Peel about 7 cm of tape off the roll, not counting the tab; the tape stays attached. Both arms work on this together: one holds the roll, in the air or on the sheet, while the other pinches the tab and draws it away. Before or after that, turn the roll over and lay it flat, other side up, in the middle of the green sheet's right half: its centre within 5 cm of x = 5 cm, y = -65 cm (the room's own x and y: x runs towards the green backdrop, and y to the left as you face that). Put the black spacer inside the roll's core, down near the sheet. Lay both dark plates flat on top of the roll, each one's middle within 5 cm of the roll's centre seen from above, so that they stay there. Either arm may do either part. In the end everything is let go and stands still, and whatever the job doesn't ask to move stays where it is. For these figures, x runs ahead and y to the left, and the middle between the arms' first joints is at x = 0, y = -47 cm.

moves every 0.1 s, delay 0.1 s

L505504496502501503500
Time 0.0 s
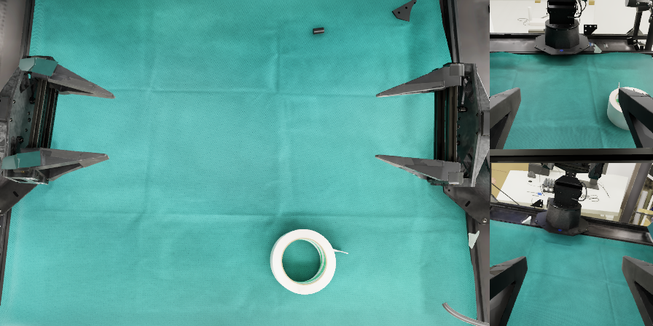C579 R544632288400500502502481598073 L461631287600504495495497400072

L511508493503503506500
L520513485506505511500
L526513481507507513500
L529516477509508516495
L531516477509508516495
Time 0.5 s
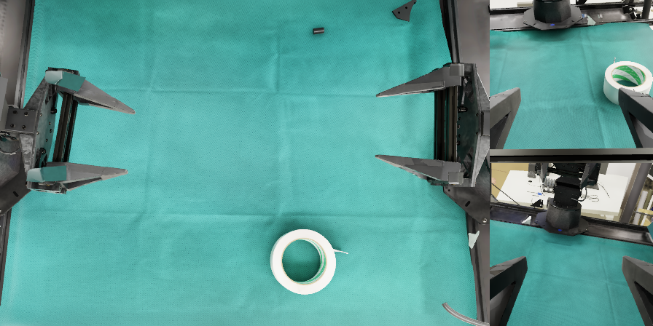C579 R544632288400500502502481598073 L467638283597520490489503401072

L522509484507506510500
L522508483507506509500
L526510481508507511500
L521507484507506509500
L522508483507507510500
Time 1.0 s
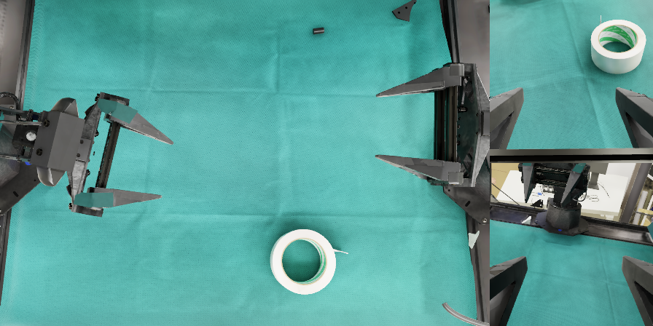C579 R544632288400500502502481598073 L477646275590541484478510403068

L525509482508508511500
L521506484506506509500
L521507483505506509494
L526510481507507511494
L520506484506506508500
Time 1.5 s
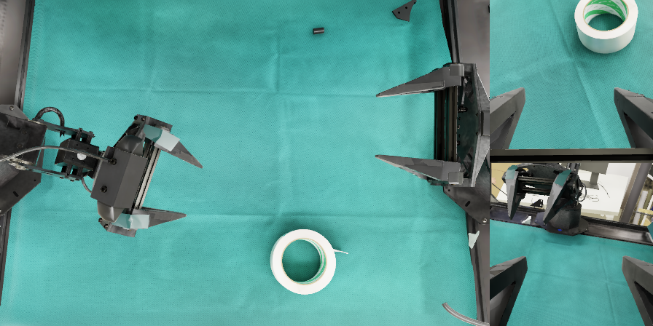C579 R544632288400500502502481598073 L486654269579559481466516407064

L522505482507507508500
L526507481508508510500
L521504484506507508500
L521505483506507509500
L525507481507507510500
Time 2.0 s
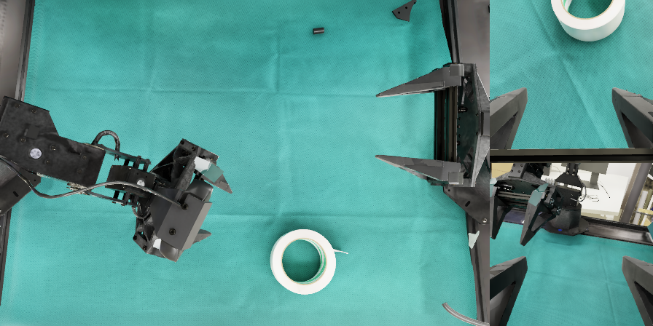C579 R544632288400500502502481598073 L495661262565574481454518413062

L521503484506506508500
L522503482506507508494
L525505481507508510494
L520502484505507507500
L522502483505508508500
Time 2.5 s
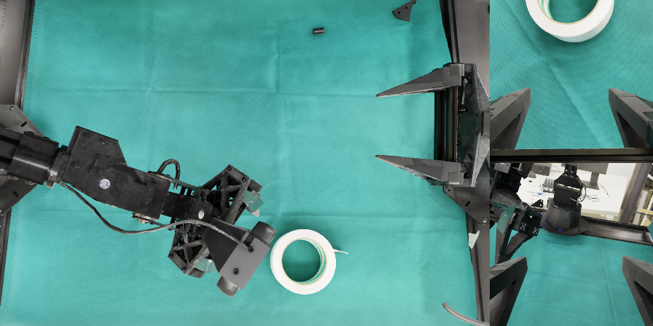C579 R544632288400500502502481598073 L504669255549586484443517420057

L526503482506508510500
L521500484505507507500
L521500482505507508500
L524499481505508508500
L520498484504507507500
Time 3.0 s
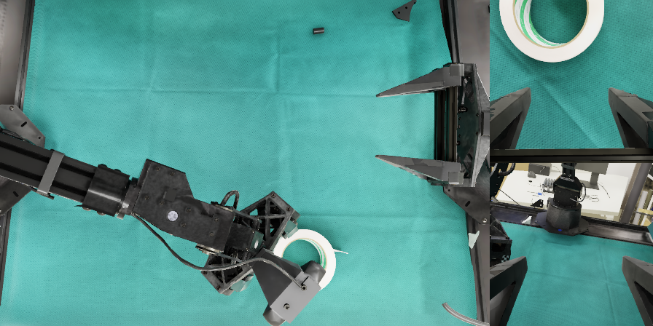C579 R544632288400500502502481598073 L513676249531594488432513428057

L518496486504506506494
L517493487503506505494
L515492487502505504500
L513489489502505502500
L510487491501504501500
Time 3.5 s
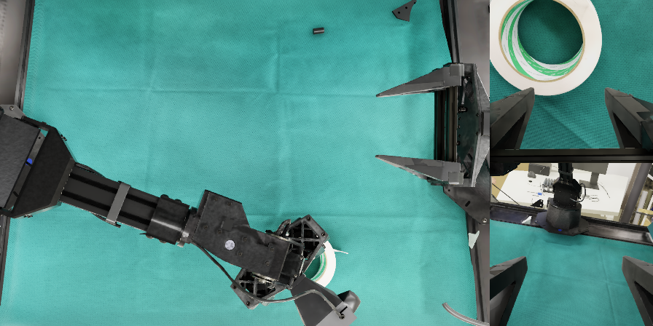C579 R544632288400500502502481598073 L520682244517598493425508434051

L509485492501503500500
L509484493500503500500
L508485493500503500500
L508484493500503499500
L508484493500503499500
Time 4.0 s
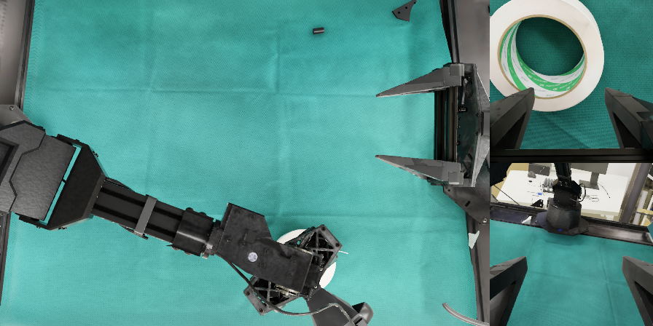C579 R544632288400500502502481598073 L523684242511599495423505437051

L507482494500503498500
L504481494499502497500
L503480496499501497500
L502479496499501497500
L502479496499501496500
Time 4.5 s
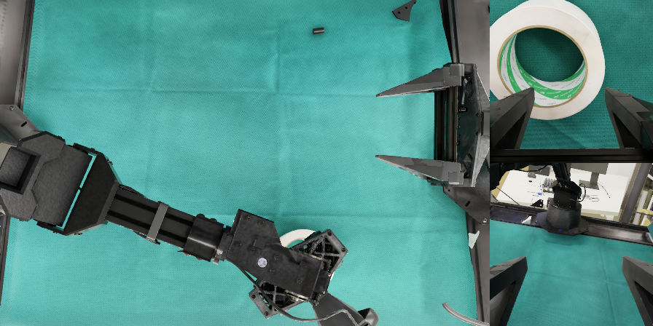C579 R544632288400500502502481598073 L524685241508600496422504438051

L502479496498501496500
L503480497498501496500
L501481499499501497500
L502484500499500497500
L502490500
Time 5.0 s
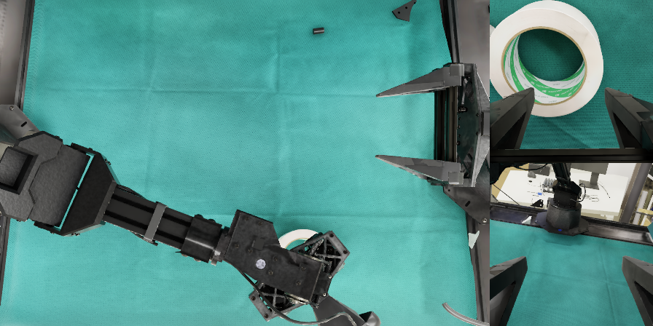C579 R544632288400500502502481598073 L525682240510599495421505439051

L501495501
hold
hold
hold
hold
